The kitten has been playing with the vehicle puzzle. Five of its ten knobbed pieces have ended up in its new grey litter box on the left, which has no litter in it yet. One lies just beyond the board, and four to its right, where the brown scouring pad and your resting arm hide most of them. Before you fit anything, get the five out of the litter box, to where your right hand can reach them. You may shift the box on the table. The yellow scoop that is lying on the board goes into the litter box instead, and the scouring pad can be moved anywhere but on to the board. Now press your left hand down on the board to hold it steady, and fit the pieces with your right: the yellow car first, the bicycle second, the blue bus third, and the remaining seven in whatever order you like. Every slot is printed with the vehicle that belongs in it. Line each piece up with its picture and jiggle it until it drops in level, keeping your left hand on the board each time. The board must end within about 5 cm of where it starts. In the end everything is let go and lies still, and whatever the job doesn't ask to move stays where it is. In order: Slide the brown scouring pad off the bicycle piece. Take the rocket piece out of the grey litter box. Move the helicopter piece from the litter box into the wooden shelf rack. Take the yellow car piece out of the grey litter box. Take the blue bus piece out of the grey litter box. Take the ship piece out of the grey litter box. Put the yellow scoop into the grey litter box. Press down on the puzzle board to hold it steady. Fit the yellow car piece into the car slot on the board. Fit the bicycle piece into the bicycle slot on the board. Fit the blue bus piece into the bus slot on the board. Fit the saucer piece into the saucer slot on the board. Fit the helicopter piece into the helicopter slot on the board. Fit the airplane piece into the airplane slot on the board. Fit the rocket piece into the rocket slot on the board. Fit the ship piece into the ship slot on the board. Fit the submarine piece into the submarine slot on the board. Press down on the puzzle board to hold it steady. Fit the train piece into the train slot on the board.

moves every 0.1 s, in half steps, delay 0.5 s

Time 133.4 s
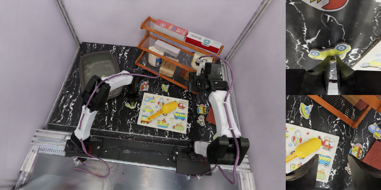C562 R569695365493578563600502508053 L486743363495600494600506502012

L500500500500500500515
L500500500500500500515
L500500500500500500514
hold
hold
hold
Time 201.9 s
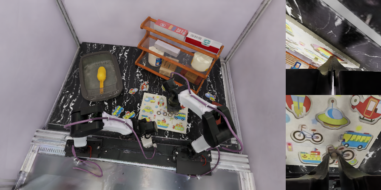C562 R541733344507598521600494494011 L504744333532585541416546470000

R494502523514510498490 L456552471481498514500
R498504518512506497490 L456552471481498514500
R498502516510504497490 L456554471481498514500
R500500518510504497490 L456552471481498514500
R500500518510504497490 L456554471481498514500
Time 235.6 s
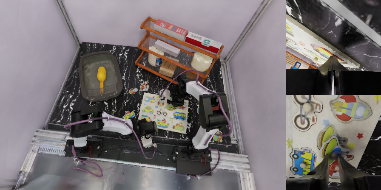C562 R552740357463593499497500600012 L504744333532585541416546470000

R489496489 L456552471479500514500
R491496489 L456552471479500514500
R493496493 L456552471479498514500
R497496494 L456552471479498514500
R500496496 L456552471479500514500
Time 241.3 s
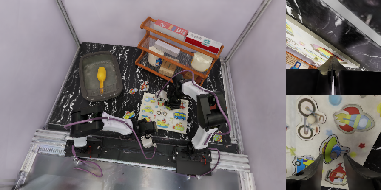C562 R548741356464593497495501600035 L504744333532585541416546470000

L456554471479500514500
L456554471479500514500
L456552471479498514500
L456554471479500514500
L456554471479500514500
R502490498 L456554471479498514500
R502480498 L456552471479500514500
R494460505498508496500 L456552471479500514500
R487440513498514496500 L456552471479500514500
R471434533497538490500 L456554471479500514500
R456440543492556485500 L456554471479500514500
R440464557490586479500 L456552471479500514500
R433492570485608473500 L456552471479500514500
R432512580487626475500 L456552471479498514500
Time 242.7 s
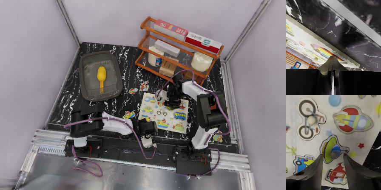C562 R547739356463593497496502600035 L504744333532585541416546470000

R433514590493636477500 L456554471479500514500
R432506598502642482500 L456554471479500514500
R431500604511644487500 L456552471479500514500
R433500600515642492500 L456552471479500514500
R436504594517638494500 L456554471479500514500
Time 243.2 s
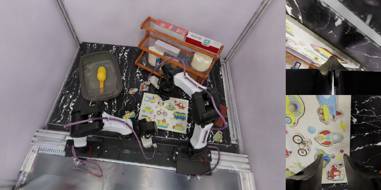C562 R532731367469595506531504595035 L504744333532585541416546470000

R448510578518622496500 L456554471479500514500
R461512569520606498500 L456554471479500514500
R487512542516578496500 L456552471479500514500
R501508530513556494500 L456552471479500514500
R512504521511536493500 L456552471479498514500
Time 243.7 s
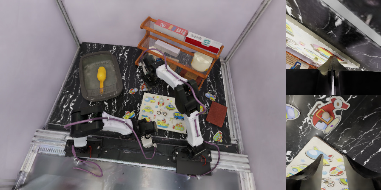C562 R512733387485596523588502547035 L504744333532585541416546470000

R514504519511522491500 L456552471479500514500
R512504517511514491500 L456554471479500514500
R512506517509510489500 L456554471479500514500
R512506515509508489500 L456552471479500514500
R512506515509506489500 L456554471479498514500
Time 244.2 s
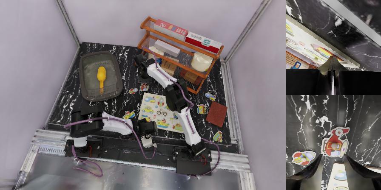C562 R502737397497595532600503500035 L504744333532585541416546470000

R512500515509506491500 L456554471479500514500
R510496515511506491500 L456552471479500514500
R510496515511506491500 L456554471479500514500
R510496515511506491500 L456552471479500514500
R509496513509504491500 L456552471479498514500
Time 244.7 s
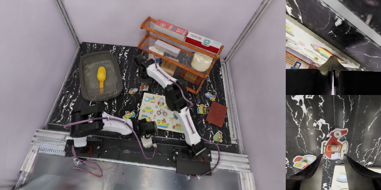C562 R502739397499595532600503494035 L504744333532585541416546470000

R509496511507504493500 L456554471479500514500
R507498507504502496500 L456552471479500514500
R505498506 L456554471479500514500
L456554471479498514500
L456552471479500514500
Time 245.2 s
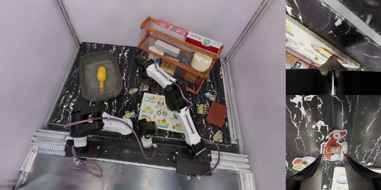C562 R503739398502594534600501493035 L504744333532585541416546470000

L456552471479500514500
L456552471479498514500
R496502498500498504500 L456554471479500514500
R493504495503498508500 L456554471479500514500
R493510493503498506500 L456552471479500514500
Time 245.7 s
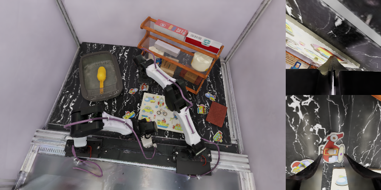C562 R504739399505593536600498492035 L504744333532585541416546470000

R495512491 L456552471479500514500
R492498497503498508500 L456552471479500514500
R490496499505498508500 L456554471479500514500
R491498495503498506500 L456554471479500514500
R493498495501498506500 L456554471479500514500
R493496495501498506500 L456554471479500514500
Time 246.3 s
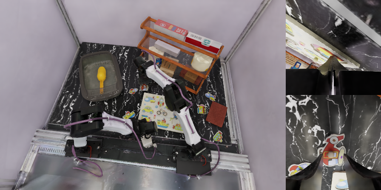C562 R504742399505593536600498492035 L504744333532585541416546470000

R495498491 L456552471479500514500
R495500489 L456552471479500514500
R497498488 L456554471479500514500
R496498486 L456554471479500514500
R498498486 L456554471479500514500
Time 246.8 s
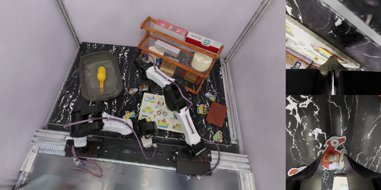C562 R503744400504593538600499492035 L504744333532585541416546470000

R498498486 L456552471479498514500
R498498486 L456552471479500514500
R498498486 L456554471479500514500
R499500488 L456554471479500514500
R499500490 L456554471479500514500
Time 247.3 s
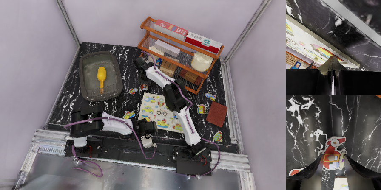C562 R503744400503592539600500492035 L504744333532585541416546470000

R499500492 L456552471479498514500
R499500492 L456552471479500514500
R501500494 L456552471479500514500
R502500496 L456554471479500514500
L456554471479500514500
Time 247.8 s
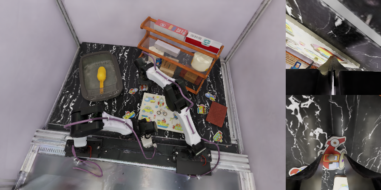C562 R503744400502592539600501492035 L504744333532585541416546470000

L456554471479500514500
L456552471479500514500
L456554471479498514500
R500498500500500498465 L456554471479500514500
R500498500500500500465 L456554471479500514500
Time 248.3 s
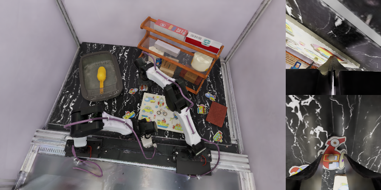C562 R503744399501593538600502492035 L504744333532585541416546470000

R500500502502500500479 L456552471479500514500
R500500504502500500488 L456552471479498514500
R500500504502500500488 L456554471479500514500
R500500504502500500489 L456554471479500514500
R500488504 L456554471479498514500
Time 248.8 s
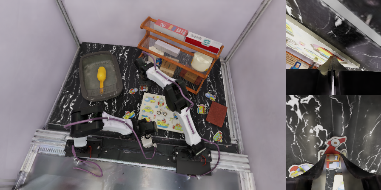C562 R503743398501593537600502492017 L504744333532585541416546470000

R500476504 L456552471479498514500
R506450499500496500490 L456552471479500514500
R512424497500490498490 L456554471479500514500
R534408482498470498490 L456552471479500514500
R553394474498452498490 L456552471479500514500
R587408452496424500490 L456554471479500514500
R618436437492404499490 L456554471479500514500
R637472425492386501490 L456554471479498514500
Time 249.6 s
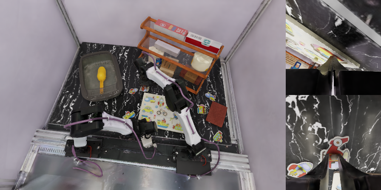C562 R503743397502594535600500493013 L504744333532585541416546470000

R633488429497374506490 L456552471479500514500
R623494432506366513490 L456554471479500514500
R616488435512362521490 L456554471479500514500
R604494444519366524490 L456552471479498514500
R595502451523374528490 L456552471479500514500
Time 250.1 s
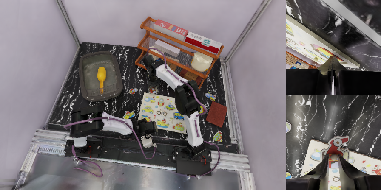C562 R519731383495597525597498526013 L504744333532585541416546470000

R568518464521396524490 L456554471479500514500
R545530473519414522490 L456552471479500514500
R515530490516440518490 L456554471479500514500
R498526502514460515490 L456554471479500514500
R492514515513478513490 L456552471479500514500
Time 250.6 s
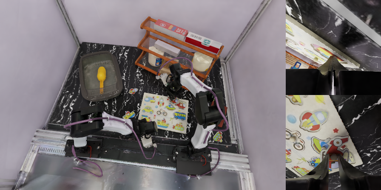C562 R547731365479597509563506578013 L504744333532585541416546470000

R498510522511488511490 L456552471479500514500
R502508520507494509490 L456554471479500514500
R504510516505496508490 L456552471479500514500
R503512512503498508490 L456554471479500514500
R501514510501498508490 L456554471479500514500
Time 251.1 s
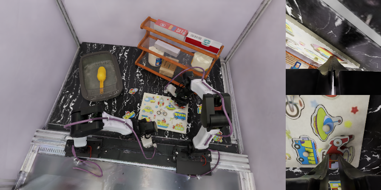C562 R560737357467595501520506598013 L504744333532585541416546470000

R501516508501498508490 L456552471479500514500
R501516506501498508490 L456552471479500514500
R498516504499498508490 L456554471479500514500
R496514504499500508490 L456554471479498514500
R497512506499500508490 L456554471479500514500
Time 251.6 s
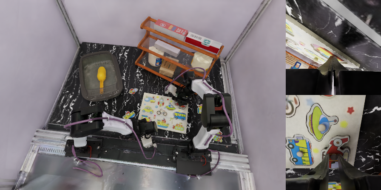C562 R561738358467594504517502599013 L504744333532585541416546470000

R495512507499500508490 L456552471479500514500
R494512505499500508490 L456554471479500514500
R496510504499500506490 L456554471479500514500
R496504504 L456552471479500514500
L456552471479500514500
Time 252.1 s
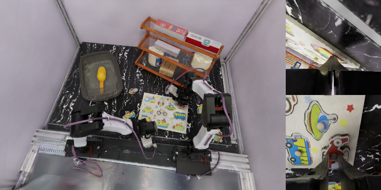C562 R562739359467594504517502599013 L504744333532585541416546470000

L456554471479500514500
L456552471479500514500
L456552471479500514500
L456552471479500514500
R504500502 L456552471479500514500
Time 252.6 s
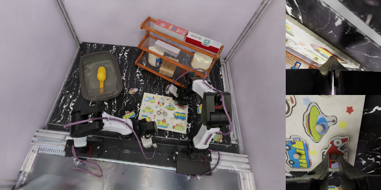C562 R561740359464593503517503599013 L504744333532585541416546470000

R508502501 L456552471479500514500
R508504501 L456554471479500514500
R508504501 L456554471479498514500
R506504499 L456552471479500514500
R504506498 L456552471479498514500
R504504498 L456552471479500514500
R502506498 L456554471479500514500
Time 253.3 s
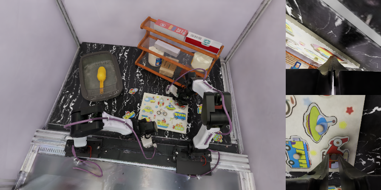C562 R561740359463593504517503599013 L504744333532585541416546470000

R502506496 L456554471479500514500
R502506496 L456554471479500514500
R501504494 L456554471479500514500
R501504494 L456552471479500514500
R501504494 L456554471479500514500
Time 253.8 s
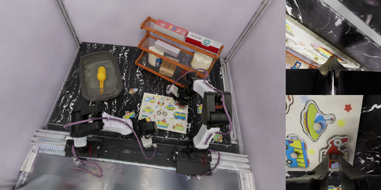C562 R562741360463593504517502599013 L504744333532585541416546470000

R502504496 L456552471479500514500
L456554471479500514500
L456554471479500514500
L456554471479500514500
R502502498502500498490 L456552471479500514500
L456552471479500514500
L456552471479500514500
R502496504 L456554471479500514500
R502494502 L456554471479500514500
R502494502 L456554471479500514500
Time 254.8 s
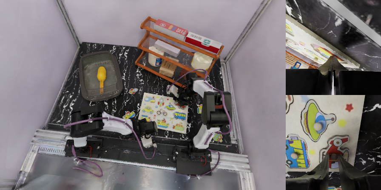C562 R562741359463593504517503599013 L504744333532585541416546470000

R502494502 L456554471479500514500
R502494502 L456552471479500514500
R502496502 L456552471479500514500
R502496502 L456554471479500514500
R502496502 L456554471479500514500
R502496502 L456554471479500514500
R500496500 L456552471479500514500
L456554471479500514500
L456552471479500514500
L456554471479500514500
L456554471479500514500
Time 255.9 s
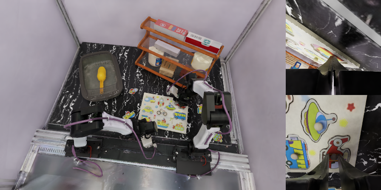C562 R562742359463593504517502599013 L504744333532585541416546470000

L456554471479500514500
L456552471479500514500
R500496500 L456552471479500514500
R500492500 L456552471479500514500
R498492500 L456554471479500514500
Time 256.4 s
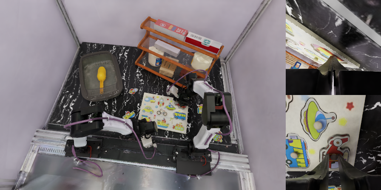C562 R563741359464593505517501599013 L505744333532585541416546470000

R498490502 L456554471479500514500
R498494502 L456554471479500514500
R498496502 L456554471479500514500
R498498502 L456552471479500514500
R498500502 L456554471479498514500
L456554471479500514500
L456552471479500514500
L456552471479500514500
L456552471479500514500
L456554471479500514500
L456554471479500514500
L456554471479498514500
L456554471479500514500
R496500500 L456552471479500514500
R492500501498500502490 L456554471479500514500
R492500501 L456554471479500514500
R494500501 L456552471479500514500
R494500503 L456552471479500514500
R494500503 L456554471479500514500
R494500503 L456554471479500514500
R496500502 L456552471479500514500
R496500502 L456554471479498514500
R496500502 L456552471479500514500
R496500502 L456554471479500514500
R496502498 L456552471479500514500
R498502496 L456554471479500514500
R500504496 L456554471479500514500
R500502496 L456554471479500514500
L456552471479500514500
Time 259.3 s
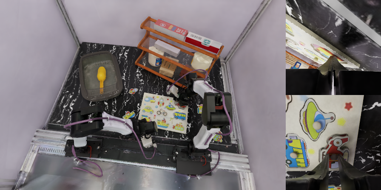C562 R563741360464593505517501599013 L505744333532585541416546470000

L456552471479500514500
L456554471479500514500
L456554471479498514500
R500500500500500500523 L456552471479498514500
R500500500500500500523 L456552471479500514500
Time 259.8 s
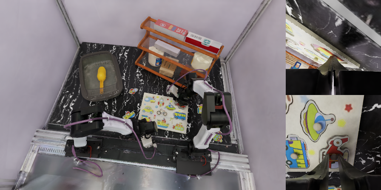C562 R562741359463593505517502599013 L505744333532585541416546470000

R500500500500500500521 L456552471479500514500
L456554471479500514500
L456554471479500514500
L456554471479500514500
L456552471479500514500
L456552471479500514500
L456554471479500514500
L456552471479500514500
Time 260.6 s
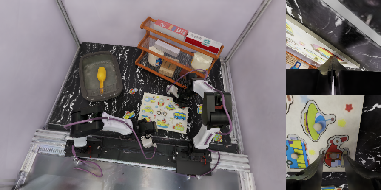C562 R562741359463593504517502599034 L505744333532585541416546470000

L456552471479500514500
L456552471479498514500
L456554471479500514500
L456554471479500514500
L456552471479500514500
R500490500 L456554471479500514500
R500478500 L456552471479500514500
R508456499500506500500 L456552471479500514500
R514434500502510498500 L456552471479500514500
R542422495501528494500 L456554471479500514500
R567418489501546490500 L456554471479500514500
R612438479500574484500 L456554471479500514500
R644462472498594480500 L456554471479500514500
R661482466498608480500 L456552471479500514500
R667498459500616482500 L456552471479500514500
R669504459504618485500 L456554471479500514500
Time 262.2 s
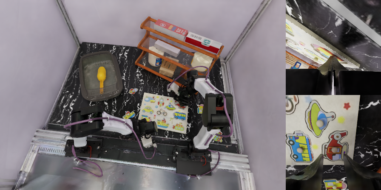C562 R563734359464593505522504597034 L505744333532585541416546470000

R670500469513618487500 L456554471479500514500
R663496484521614490500 L456554471479500514500
R654496495525610493500 L456552471479500514500
R620494531526594495500 L456554471479500514500
R593494562526580497500 L456552471479500514500
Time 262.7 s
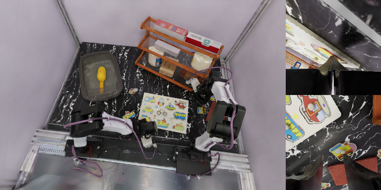C562 R586728353477595520573503568034 L505744333532585541416546470000

R552498609522562496500 L456552471479500514500
R530496646520548496500 L456554471479498514500
R517498653517538492500 L456552471479500514500
R514502643517534490500 L456554471479500514500
R521516600513530491500 L456554471479500514500
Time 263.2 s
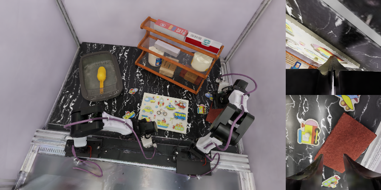C562 R611729351496593537600501507034 L505744333532585541416546470000

R526524570511526489500 L456552471479500514500
R531520543511520489500 L456552471479500514500
R532512531511514487500 L456554471479498514500
R531506525511510487500 L456552471479500514500
R528508519509508487500 L456552471479500514500
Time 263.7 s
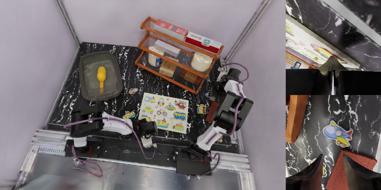C562 R610732375502590543599505485034 L505744333532585541416546470000

R525514511507506487500 L456552471479500514500
R523516508505506487500 L456554471479500514500
R521514504503506488500 L456554471479500514500
R521510504501506488500 L456554471479500514500
R521508504501504490500 L456552471479500514500
